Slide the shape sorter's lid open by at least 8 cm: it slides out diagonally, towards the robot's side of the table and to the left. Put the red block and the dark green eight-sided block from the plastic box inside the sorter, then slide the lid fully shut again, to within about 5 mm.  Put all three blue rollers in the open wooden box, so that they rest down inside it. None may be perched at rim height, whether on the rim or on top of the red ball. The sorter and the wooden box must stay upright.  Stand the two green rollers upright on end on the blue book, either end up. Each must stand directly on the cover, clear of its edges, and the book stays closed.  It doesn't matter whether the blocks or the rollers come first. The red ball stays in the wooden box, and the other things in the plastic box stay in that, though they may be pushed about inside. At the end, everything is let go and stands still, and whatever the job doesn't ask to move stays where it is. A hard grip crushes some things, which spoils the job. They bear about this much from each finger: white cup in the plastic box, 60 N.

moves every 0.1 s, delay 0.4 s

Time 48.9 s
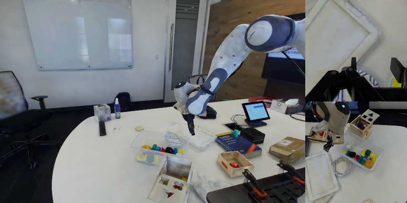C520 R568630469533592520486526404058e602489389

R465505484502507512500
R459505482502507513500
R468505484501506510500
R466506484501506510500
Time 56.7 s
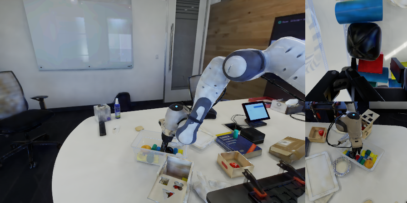C520 R522660457487596525468520408058e588515392

R501497500
R501497499
R501498499
R501498498
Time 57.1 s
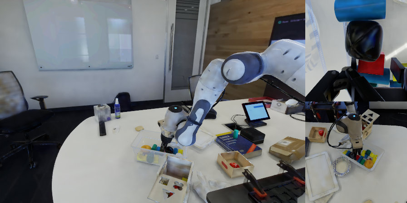C520 R521661458487596526468521407058e587516392

R501498498
R501498498
R501498498
R501498498
R501498498
R502498498
R502498498
R502499498
R502499498
R502500498
hold
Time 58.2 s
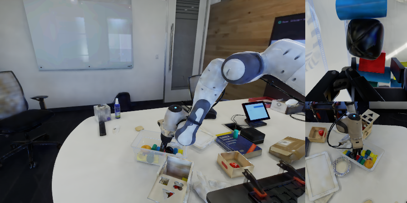C520 R521660458487596526468521407058e587516392

hold
hold
hold
hold
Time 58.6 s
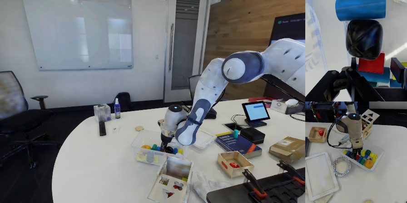C520 R522660458487596526468521407058e587516392

R500500501500500500460
R500500501500500500460
R500500501500500500460
R500500500500500500460
R500500500500500500460
